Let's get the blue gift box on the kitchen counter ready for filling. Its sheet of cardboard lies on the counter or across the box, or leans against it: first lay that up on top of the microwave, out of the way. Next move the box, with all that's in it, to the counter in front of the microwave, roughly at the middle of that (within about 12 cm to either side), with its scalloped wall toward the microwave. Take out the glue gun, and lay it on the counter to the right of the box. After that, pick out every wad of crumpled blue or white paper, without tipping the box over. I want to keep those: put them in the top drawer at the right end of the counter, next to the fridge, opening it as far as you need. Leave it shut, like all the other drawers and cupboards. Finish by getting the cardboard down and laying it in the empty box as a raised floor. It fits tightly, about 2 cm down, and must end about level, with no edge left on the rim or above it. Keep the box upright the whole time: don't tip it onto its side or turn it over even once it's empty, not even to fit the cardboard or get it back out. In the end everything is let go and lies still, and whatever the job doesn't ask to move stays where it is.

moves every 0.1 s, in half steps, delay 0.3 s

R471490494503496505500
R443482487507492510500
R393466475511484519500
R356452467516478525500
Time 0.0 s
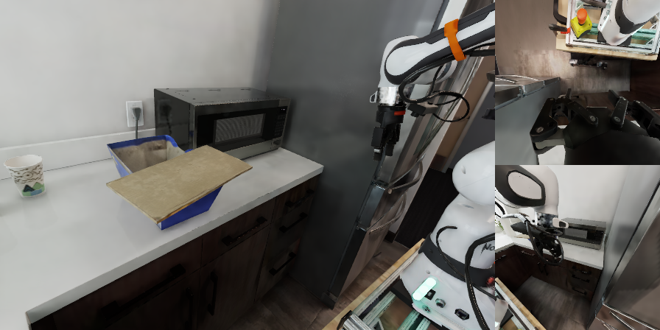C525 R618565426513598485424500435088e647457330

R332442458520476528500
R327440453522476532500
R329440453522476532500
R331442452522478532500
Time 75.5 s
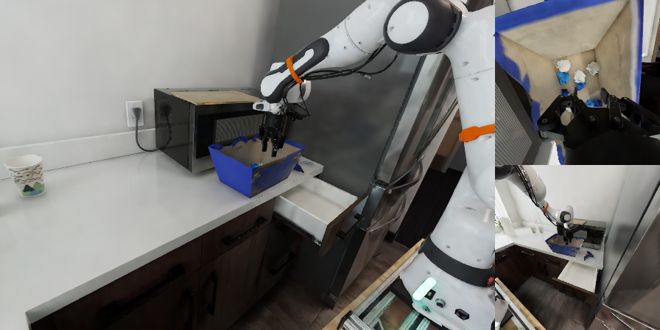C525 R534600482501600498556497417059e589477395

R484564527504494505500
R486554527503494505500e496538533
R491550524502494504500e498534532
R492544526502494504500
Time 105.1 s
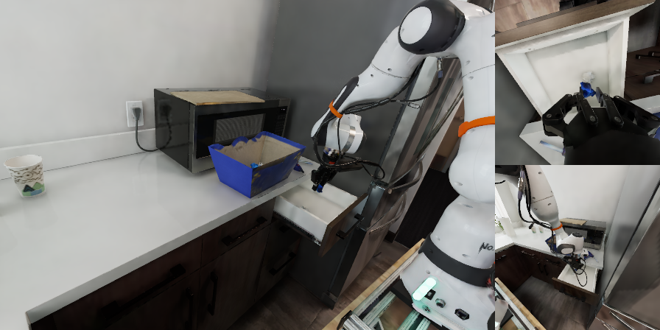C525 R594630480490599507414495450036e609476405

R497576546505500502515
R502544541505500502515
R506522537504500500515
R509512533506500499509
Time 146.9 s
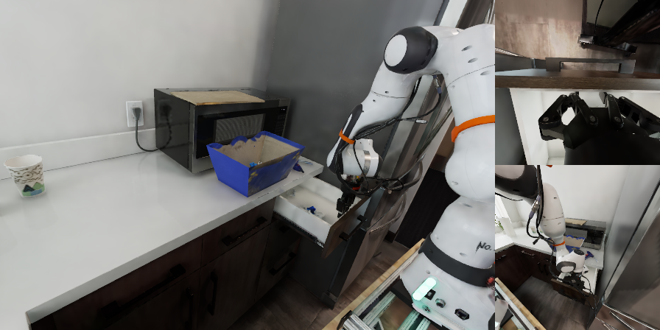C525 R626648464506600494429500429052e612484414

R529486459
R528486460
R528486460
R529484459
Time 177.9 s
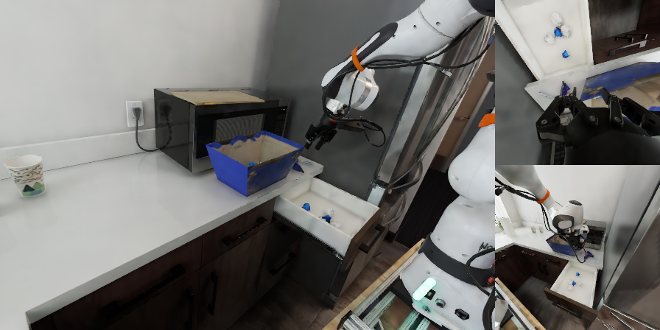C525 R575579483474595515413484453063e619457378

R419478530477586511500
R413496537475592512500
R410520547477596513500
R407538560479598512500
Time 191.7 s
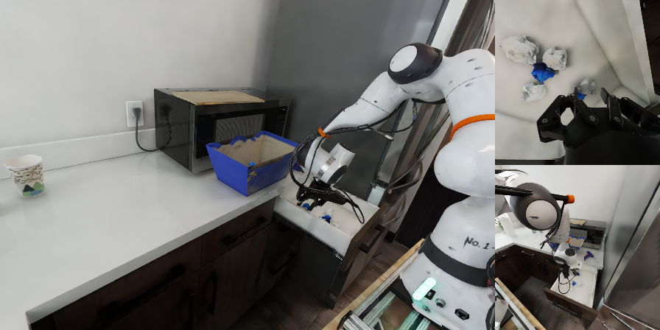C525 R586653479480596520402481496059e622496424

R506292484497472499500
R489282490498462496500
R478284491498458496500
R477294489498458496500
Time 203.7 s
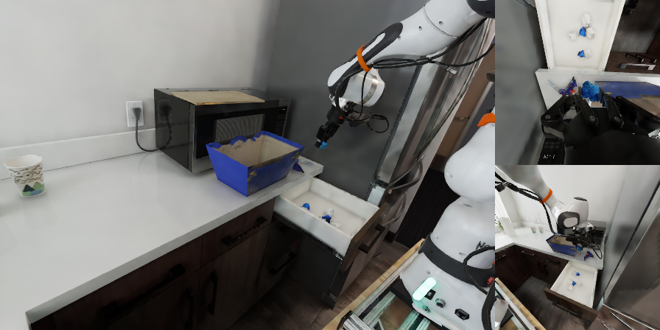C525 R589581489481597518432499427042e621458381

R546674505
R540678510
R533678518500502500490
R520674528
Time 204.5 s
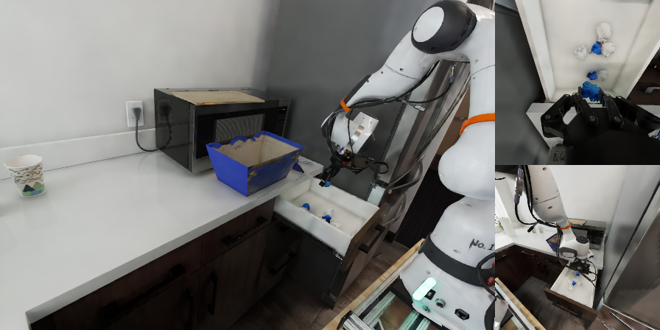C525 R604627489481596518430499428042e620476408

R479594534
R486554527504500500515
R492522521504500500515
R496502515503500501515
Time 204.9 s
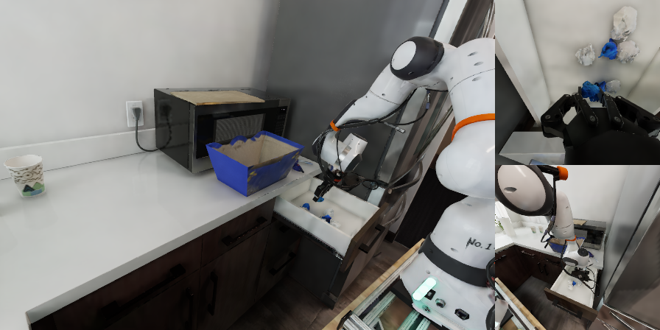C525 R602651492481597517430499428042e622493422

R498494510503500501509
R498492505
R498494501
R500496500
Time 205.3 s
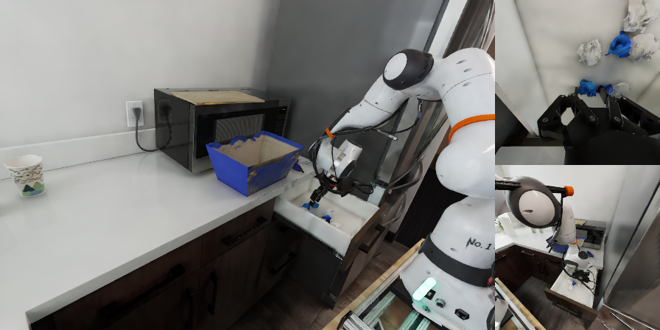C525 R601654495480596518430499428057e622499425

R502496499
R502496499
R501496497
R501496497
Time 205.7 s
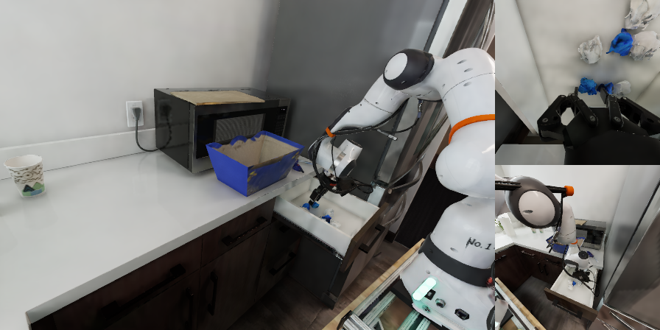C525 R601654495480596519430500428057e622499425

R500498496
R500498496
R500498496
R500498496
R500498496
R500498496
R501498497
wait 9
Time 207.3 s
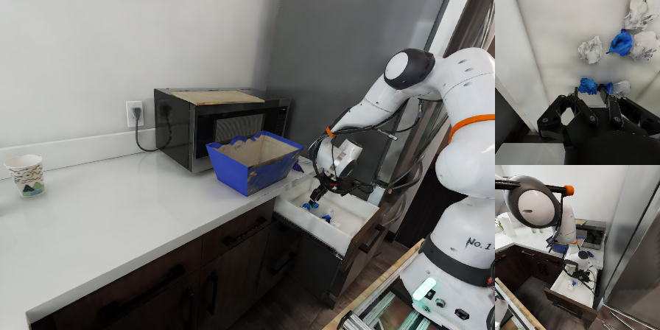C525 R601653495480596519430500428057e622498425

R506470493
R512440488
R516390477498500501510
R518350467496502502510
R490326456488510503507
R460316448479516503500
R431314444474520501500
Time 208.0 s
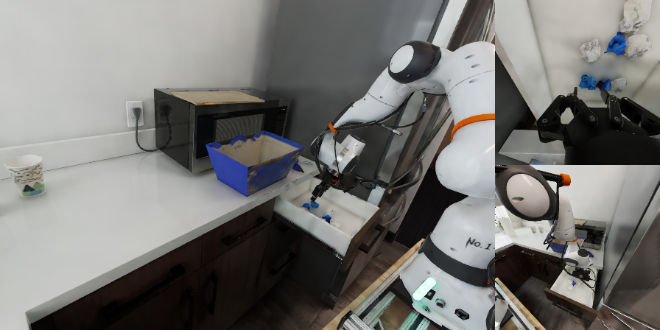C525 R602646495481596520431501428063e622492421

R416320440471522500500
R416326440470524501500
R426334442470524501500
R432344450471524498500
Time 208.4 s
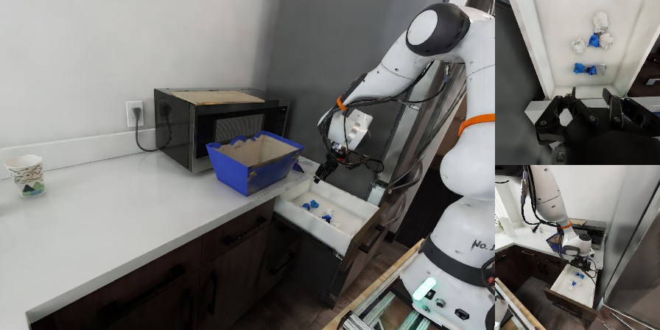C525 R595616491480597513426494433067e617472403

R434354454471524498500
R423372463472526498500
R414388472471526496500
R404412479471524496500
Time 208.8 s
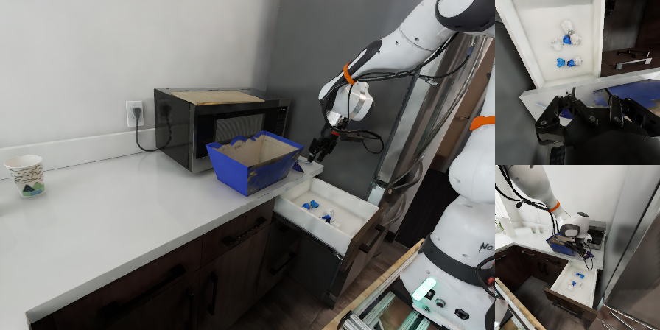C525 R582591482478597502420483443067e616462387

R397430483471524494500
R388454489475526485500
R381470492478530477500
R370494497481530469500
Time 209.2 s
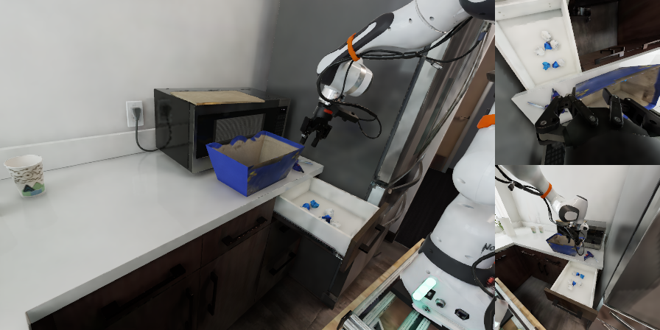C525 R569576477475597493415475454067e617459381

R363512501482532467500
R357534506481532465500
R352548510483532464500
R348564516483532464500
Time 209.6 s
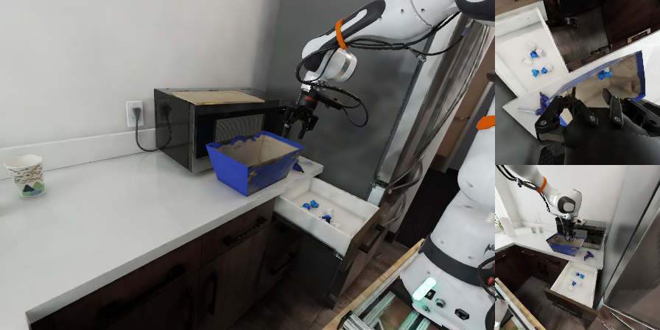C525 R548569471481597486407478470067e611461383

R346574520485532463500
R372570523487528468500
R397562526491522471500
R441544530494514478500
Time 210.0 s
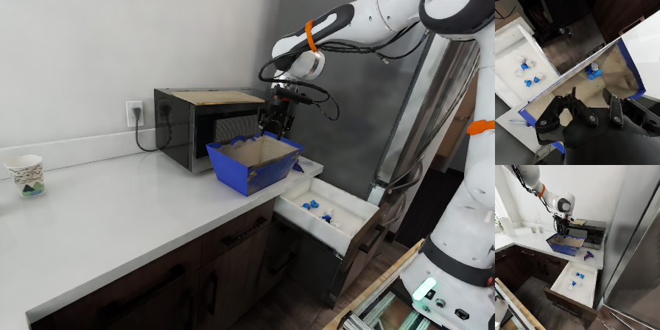C525 R528573468490598480402487483067e600468389

R473526531497510484500
R493512528500506487500
R501506521501506488500
R506504517501504488500
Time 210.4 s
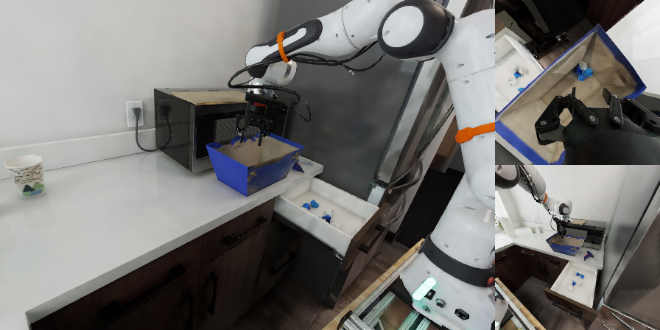C525 R512581468497597476400495492067e589479396

R508508516499504489500
R503508516500504491500
R498506514
R494500512
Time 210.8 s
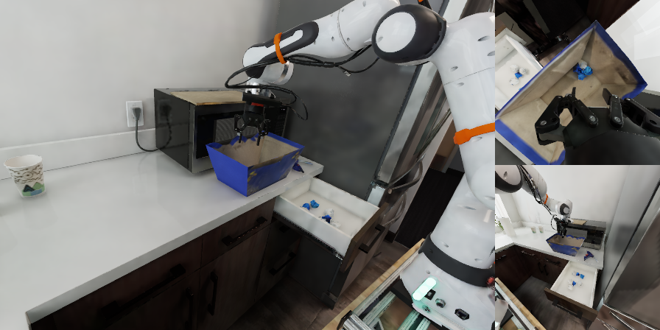C525 R512581469499597475400498494067e587482398

R495496504
R496494502
R499494498
R501496497
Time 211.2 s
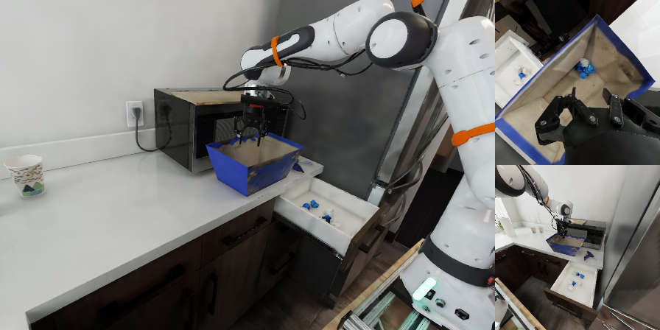C525 R512583471501597476400500495067e586484399

R503500496
R503500496
R503500496
R503500496
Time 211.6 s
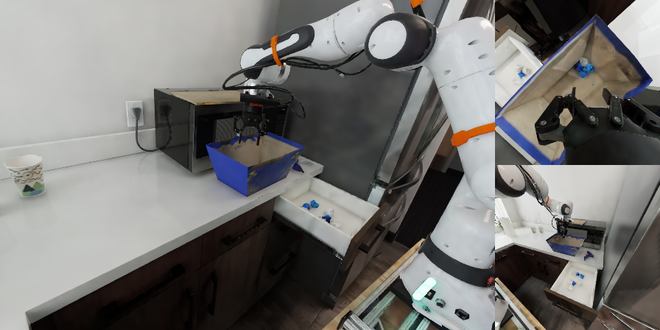C525 R512582472501597476400500495067e586484400

R503500496
R503500496
R502500495
R502500495
R502500495
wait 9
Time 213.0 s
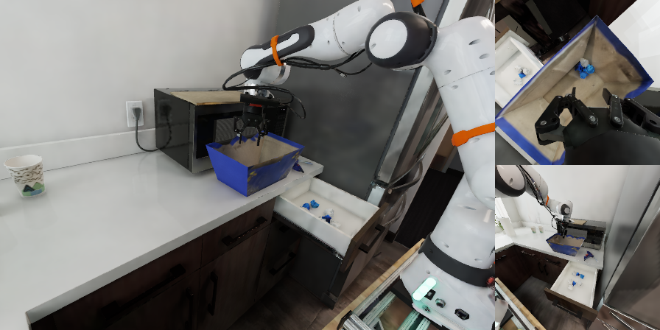C525 R512582471502597476400501495067e586484399

hold
R497502504
R497524495505508502490
R498548486509516500490
R501592469515530499493
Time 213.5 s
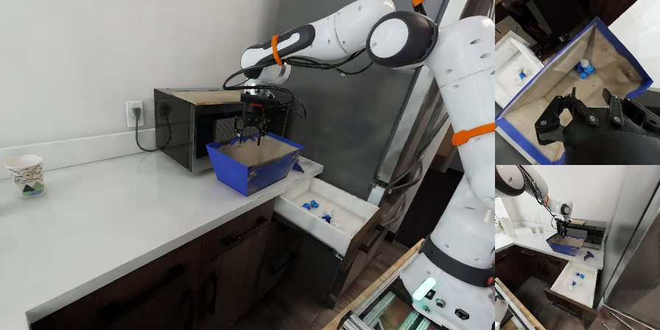C525 R512582471502597475400501495067e586483399

R504622452520542500500
R506638446517540499500
R507638446513534498500
R506610462507522501500
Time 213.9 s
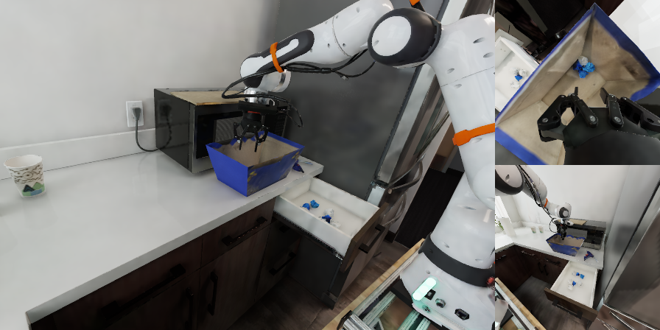C525 R511593469499599483400500507057e585482397

R501586479504514503500
R497564495499510503500
R494554501499506503500
R488548503
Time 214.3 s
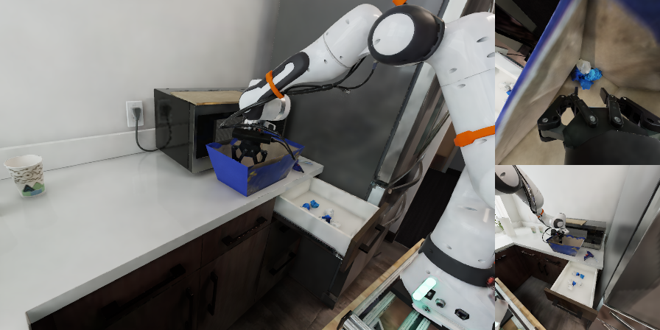C525 R513610462499599489402501518057e582482394

R486548504
R486538502
R484528503
R481518502
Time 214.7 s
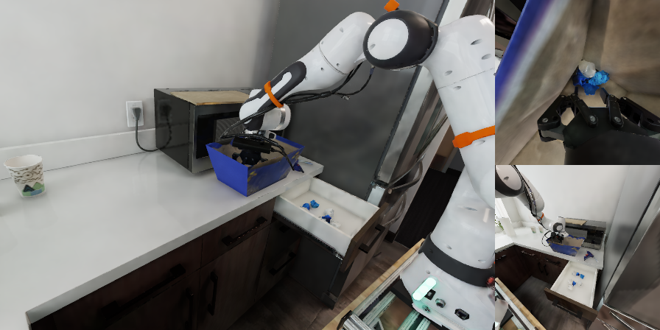C525 R514617461499599489402501520057e581484395

R481512502
R481510502497502504460
R481510502497502504460
R484510503499502503460
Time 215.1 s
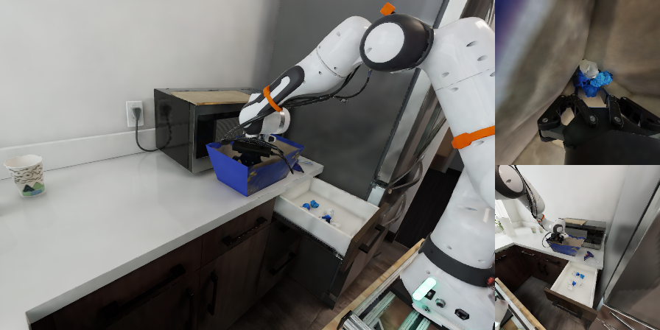C525 R514620461499599489402501520057e580486396

R486510507499502503460
R490508507499500503461
R494508505500500500461
R497508504500500500461
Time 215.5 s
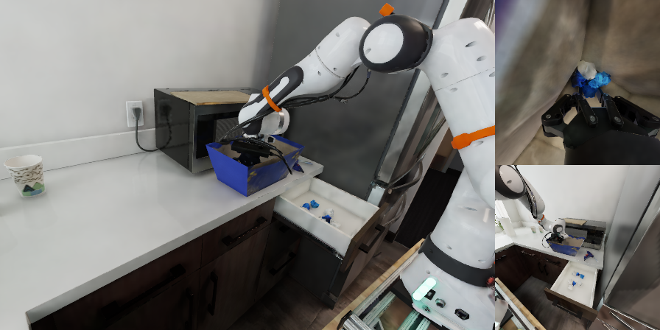C525 R513620461498599489402500521039e580486396

R500508500
R502506499
R504506498
R504506498
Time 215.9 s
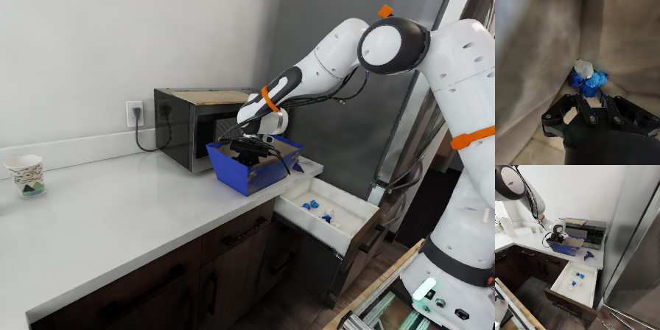C525 R512620461497599489402499521039e579487396

R504482503
R504458505
R507412510
R512368512
R521326512
R529302510
R535298508497500495490
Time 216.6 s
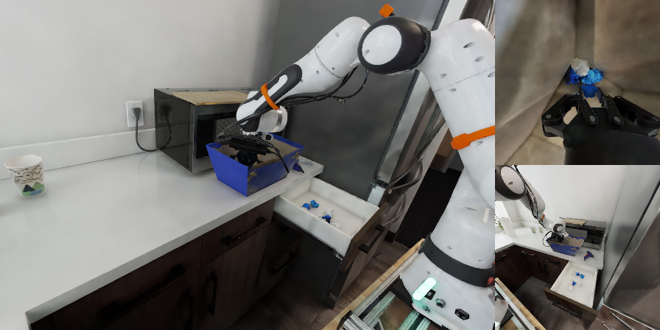C525 R510616463496599490402498521039e580486396

R536306505497500493490
R536346501498502492490
R535384499498502492490
R534432497498502492490
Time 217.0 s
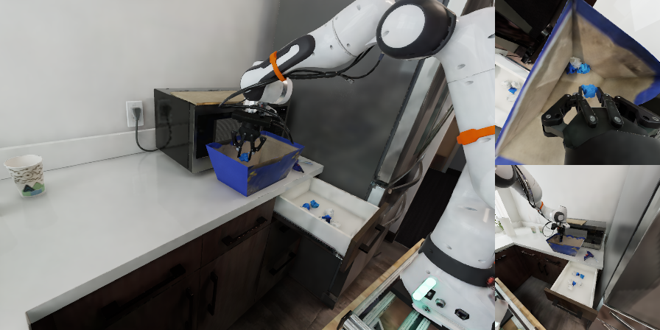C525 R509591467494599489402496520039e586478392

R533466495498502490490
R532482494499502489490
R531486494500502491490
R529486495500502491490
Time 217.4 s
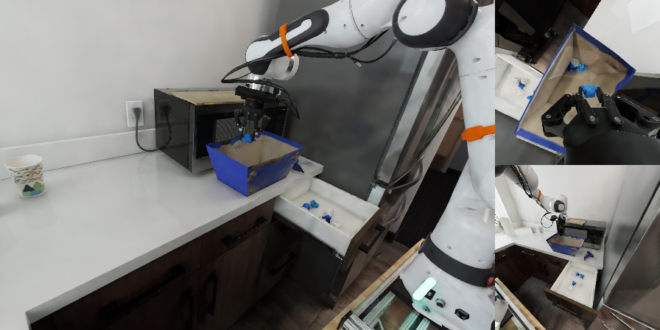C525 R509574468493599489402496520039e590473389

R528486493500502491490
R523486493499502494490
R517484494
R511488495
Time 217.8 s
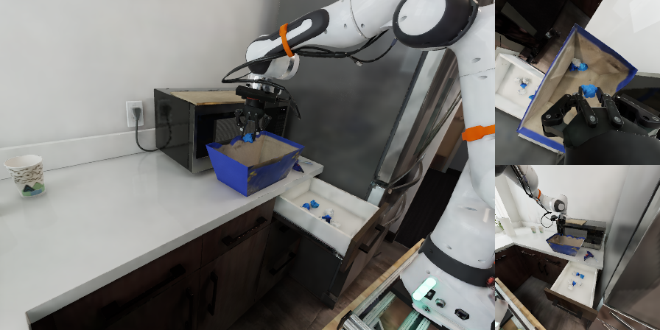C525 R511574468496599489402498520039e590473389

R506494495
R505500496
R502504495
R503506496
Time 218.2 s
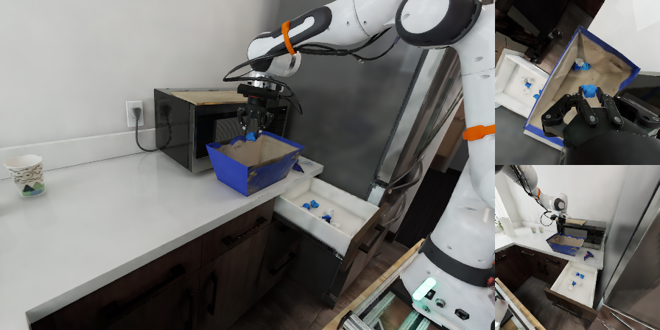C525 R513572468497599489402500521039e591472388

R501504497
hold
hold
hold
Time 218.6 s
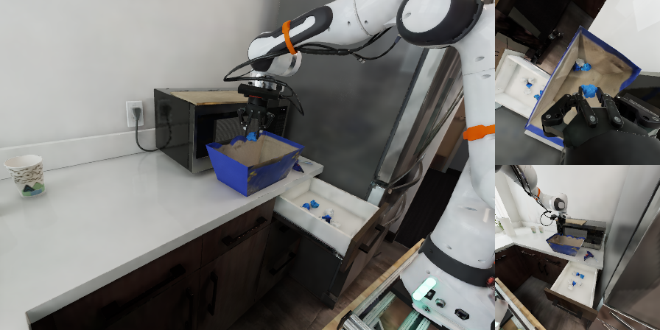C525 R514572467498599488402500521039e591472388

hold
hold
hold
R496502502
R496502502
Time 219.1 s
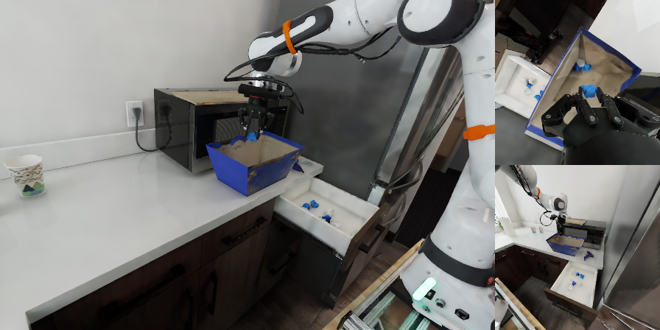C525 R514572467497599488402500521039e591471388

R496502502
hold
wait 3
R528500509
R557500517503498501490
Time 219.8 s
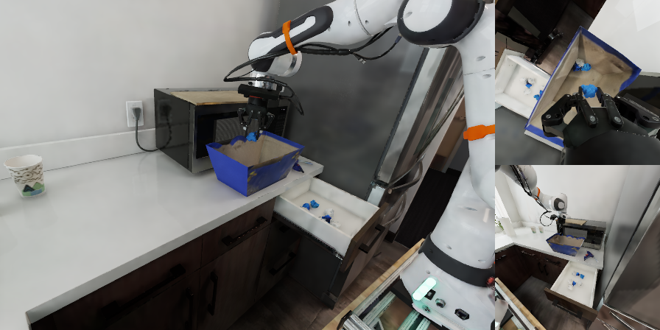C525 R514573467497599488402500521039e592471388

R608498531
R648496541504494503490
R674494546504492503490
R682492544506492504490
R680492539506490504490
R676492534506490504490
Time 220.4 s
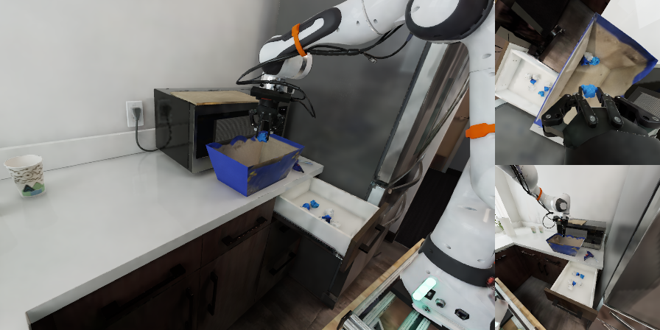C525 R527573473497599490402499521039e596468387

R671494534506490504490
R668494538506490504490
R664500537505490502490
R658506538505490502490
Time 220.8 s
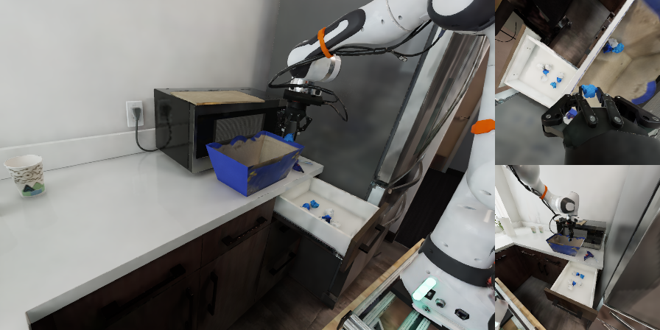C525 R555573481496600493402498518039e607463385

R647516539505490502490
R639524540506490504490
R624536538506490504490
R614546539506490504490
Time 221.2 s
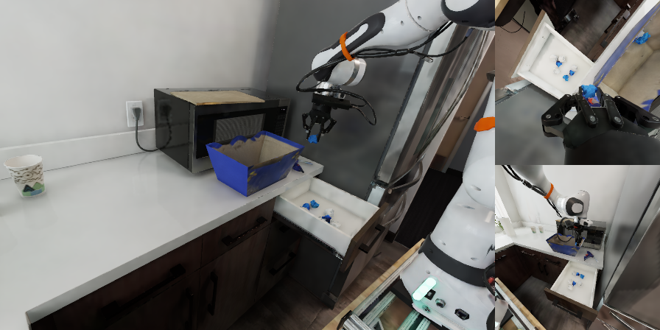C525 R581574487496600496401496516039e614461384

R596566539507490506490
R583582540507490506490
R563608539509490505490
R549626539509488505490
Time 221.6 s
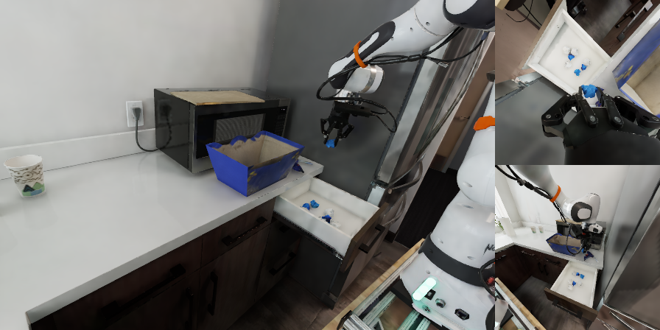C525 R603579492495600500401495511039e617461387

R525652535509488505490
R508670531509488505490
R497684530509488505490
R492690530511488504490
